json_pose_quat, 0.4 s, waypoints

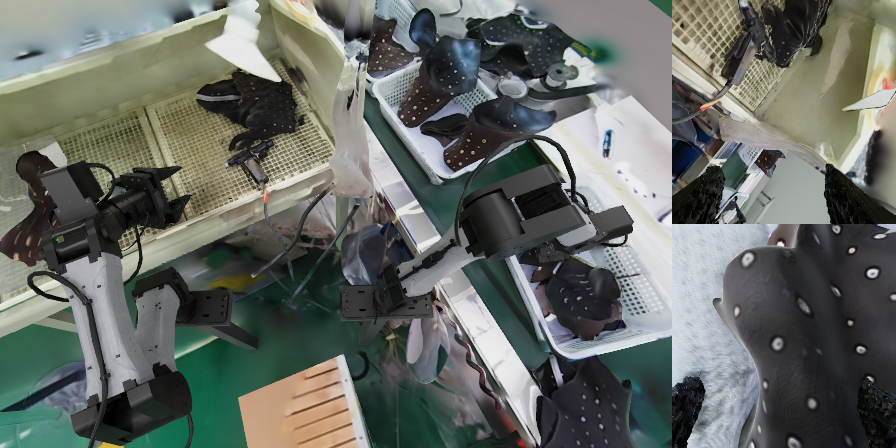R 163 -628 92, 51 -28 -82, -86 -14 -49, 93. L 199 185 284, 74 -43 -52, 60 8 79, 60. Camera -174 -110 880, 42 -1 -91, -4 -100 0
{"right": {"position": [0.163, -0.628, 0.092], "rotation": [0.076, -0.695, 0.652, -0.293], "gripper": 0.093}, "left": {"position": [0.199, 0.185, 0.284], "rotation": [0.466, 0.659, 0.569, 0.159], "gripper": 0.060}}

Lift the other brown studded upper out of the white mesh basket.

{"right": {"position": [0.135, -0.616, 0.165], "rotation": [0.033, -0.682, 0.673, -0.285], "gripper": 0.094}}
